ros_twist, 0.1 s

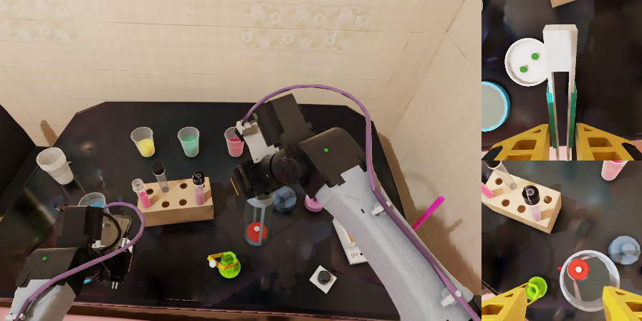R 308 -34 297, 45 37 -81, 58 -81 -5, 50. L 192 266 105, 41 2 -91, -7 -100 -6, 14. Camera -61 -31 788, 64 4 -77, 7 -100 0

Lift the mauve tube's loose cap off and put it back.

right_twist: {linear: {x: 0.035, y: 0.078, z: 0.011}, angular: {x: 0.06, y: -0.03, z: 0.08}}
right_gripper: {position: 0.050}
left_twist: {linear: {x: 0.012, y: 0.028, z: 0.007}, angular: {x: 0.02, y: -0.18, z: 0.16}}
left_gripper: {position: 0.013}
